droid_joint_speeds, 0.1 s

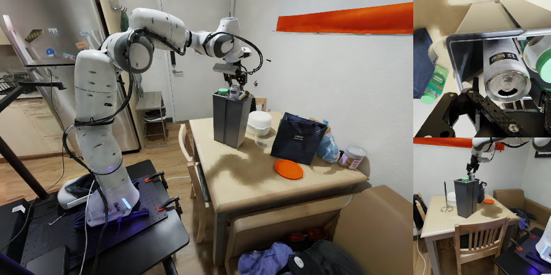R joints 8 18 -1 -85 3 122 -11, 731 87 402, 31 8 -95, -25 97 0, 70. Camera 68 -614 693, 45 70 -56, 84 -55 0

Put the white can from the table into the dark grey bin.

[0.01, -0.06, -0.01, 0.39, -0.02, -0.47, 0.04, 0.18]
